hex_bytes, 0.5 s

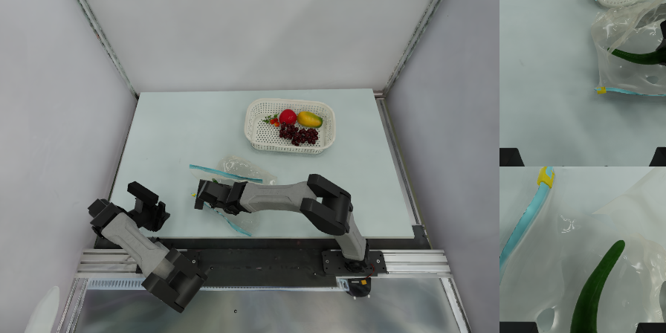R -79 905 402, -23 80 55, 22 -51 83, 23. L -317 856 319, 42 62 66, 85 0 -53, 39. Camera 955, -3 87 50, 100 3 0

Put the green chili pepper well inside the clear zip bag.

7EC7EB80E8047E97EFFFF8048007FF8008008007BF
